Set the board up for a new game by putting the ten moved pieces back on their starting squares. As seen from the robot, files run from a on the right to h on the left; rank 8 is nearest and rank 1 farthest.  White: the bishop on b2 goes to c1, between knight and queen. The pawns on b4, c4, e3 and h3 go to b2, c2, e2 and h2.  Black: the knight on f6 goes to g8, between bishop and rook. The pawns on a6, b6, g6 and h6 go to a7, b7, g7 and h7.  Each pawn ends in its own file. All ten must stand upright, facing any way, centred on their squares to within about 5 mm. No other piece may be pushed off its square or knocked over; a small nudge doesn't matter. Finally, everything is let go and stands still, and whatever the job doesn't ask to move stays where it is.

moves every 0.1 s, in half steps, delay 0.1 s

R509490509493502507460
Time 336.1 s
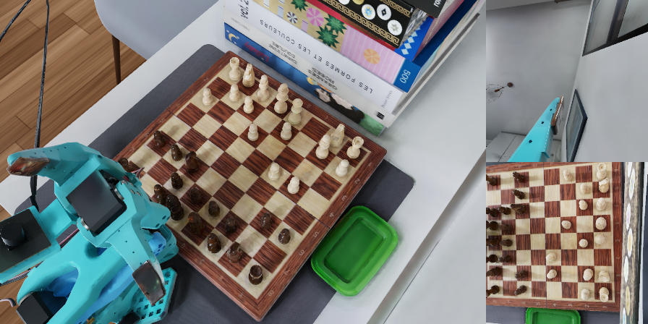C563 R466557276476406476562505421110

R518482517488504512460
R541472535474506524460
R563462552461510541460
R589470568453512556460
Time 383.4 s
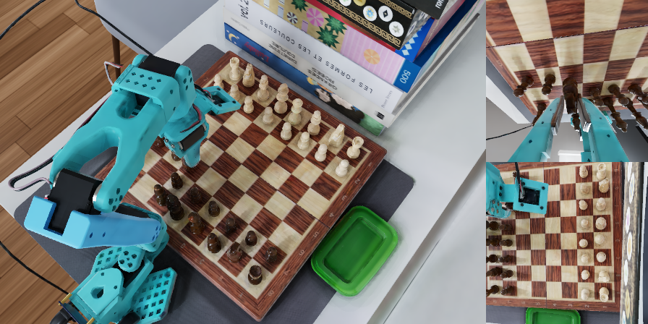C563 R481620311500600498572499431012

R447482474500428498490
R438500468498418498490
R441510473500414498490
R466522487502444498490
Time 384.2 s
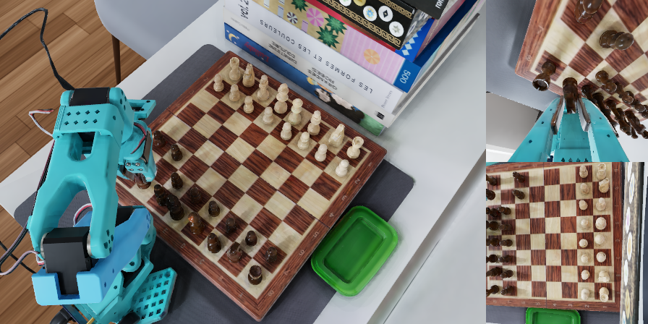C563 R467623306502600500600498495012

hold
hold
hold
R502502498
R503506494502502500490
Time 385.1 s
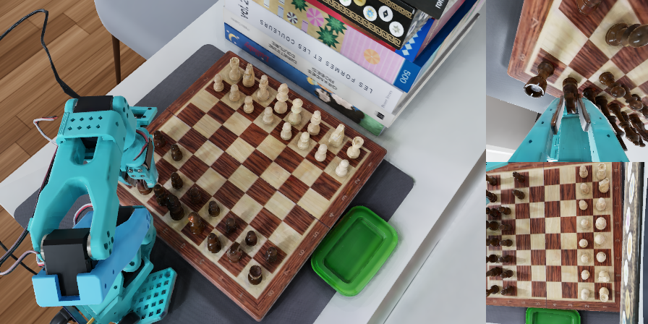C563 R467625305502600499600498496012

R502502500500502500514
R502502500500502500506
hold
hold
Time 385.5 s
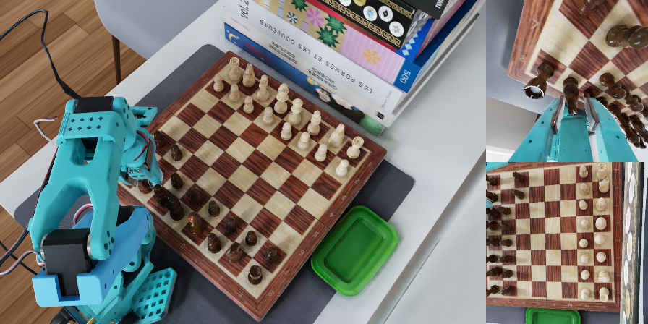C563 R467625306502600499600498496019

hold
hold
R498482502502498500500
R495466505502494498500
R518464527502510500504
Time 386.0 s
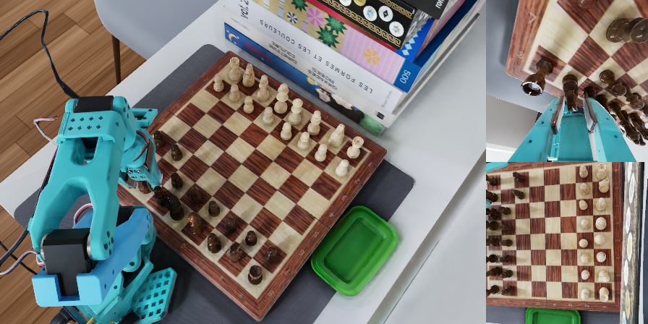C563 R468624305502600498600498495018

R541468547500528500500
R547484550498530500500
R543498549502520500500
R524512528500510500500
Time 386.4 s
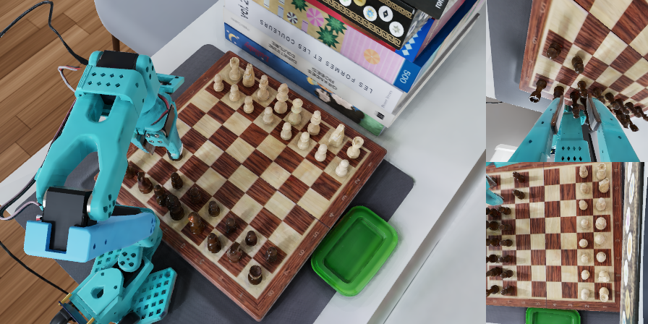C563 R475619314501600499598499480021

R509520507498504502500
R502514500
R500506498
hold
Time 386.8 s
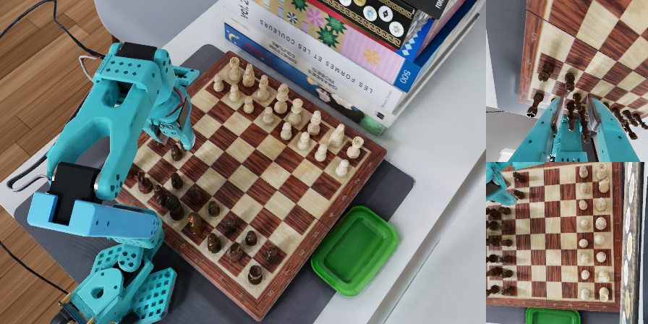C563 R477621317501600501597499477021

hold
R498510500
R496518501498496500500
R498526502
R500530502
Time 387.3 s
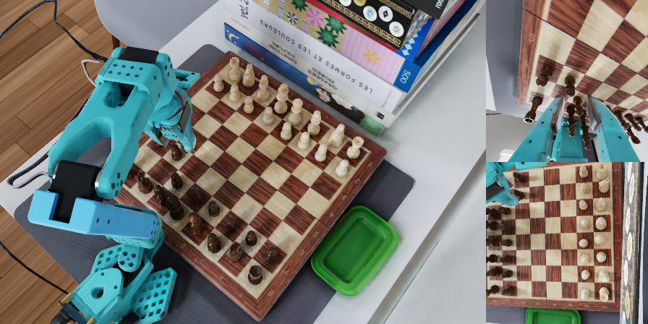C563 R477623318501600501597499477021

R498522500
R498514498
R498506500498500500486
R498504500498500500486
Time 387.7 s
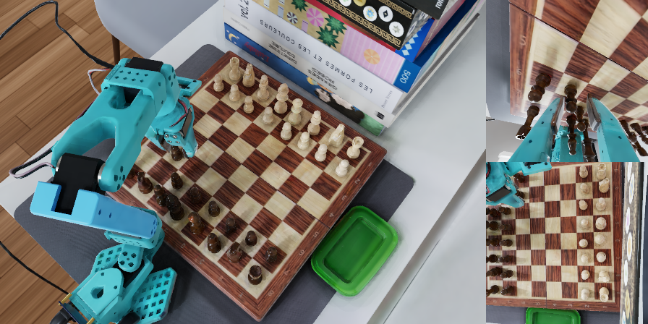C563 R477627318501600500597499477018

R498502500500498500492
hold
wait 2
R498486500
R496470499504498499500
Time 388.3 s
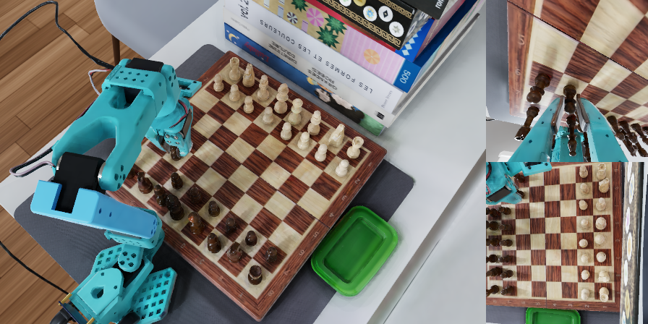C563 R477627317501600500597499477011

R481476479502488498500
R471486463502482498500
R479504468498486500500
R491510493502492500500
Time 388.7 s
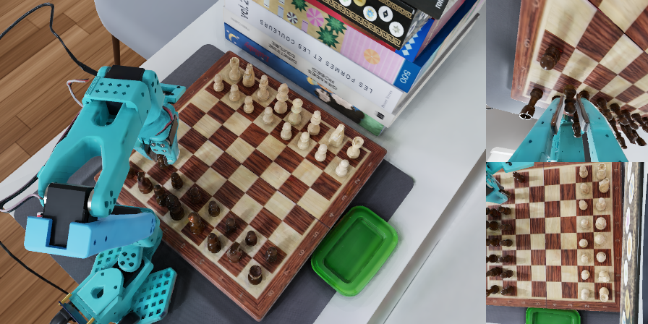C563 R473625312501600499599499484011

R496504501
R497498504
R500496502
R500496502
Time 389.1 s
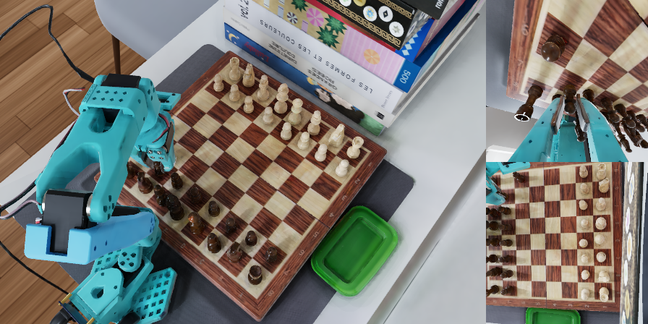C563 R472626311501600498599499486011

R499496504
hold
R500502502504502501500
R499508504
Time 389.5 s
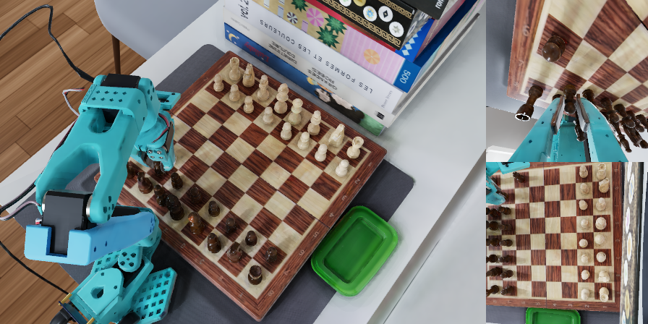C563 R472626312501600499599499487011

R500510500500502500500
R498510498496502501500
R499508496
R500504498
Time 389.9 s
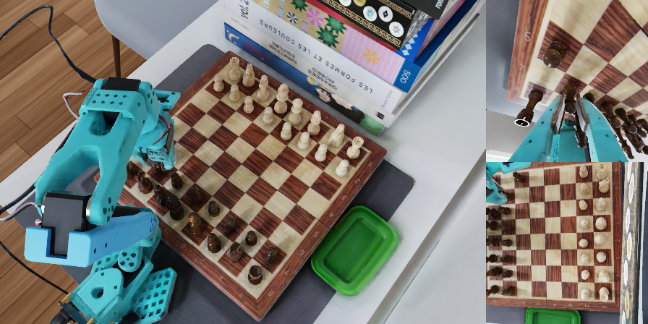C563 R472627312501600501599499487011

R500504498498502500505
R500504498498502500506
hold
hold
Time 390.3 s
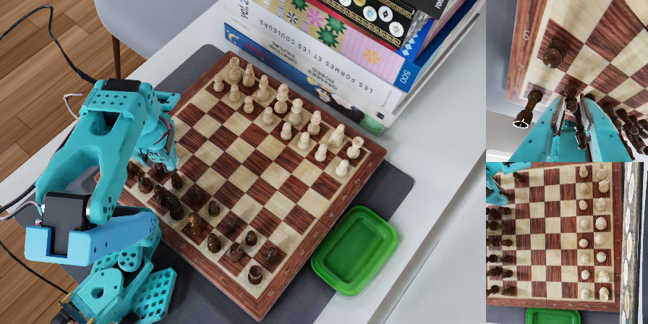C563 R472627312501600501599499487015

hold
hold
hold
R499484504502500500500
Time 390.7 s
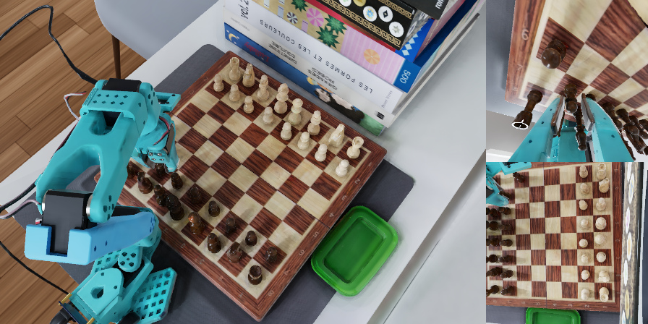C563 R472627312501600500599499487016

R499468506504498499500
R496458524502494498500
R494452540500492498500
R493472547498492500506
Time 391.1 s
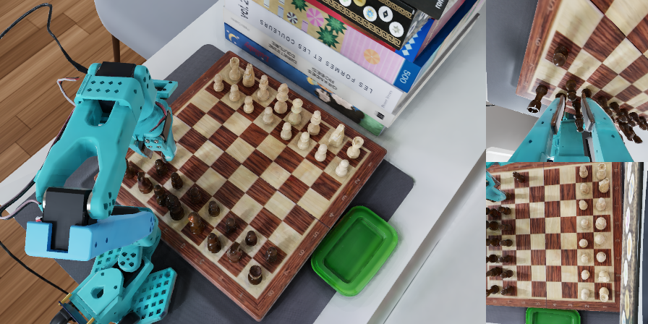C563 R472621315502600500599499488016

R492492549500492500506
R494508527498494500505
R497516508
R500512502
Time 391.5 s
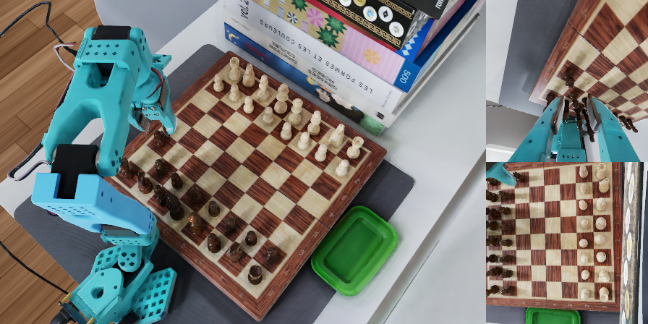C563 R471620322502600500600498492021

R498504498
hold
hold
hold
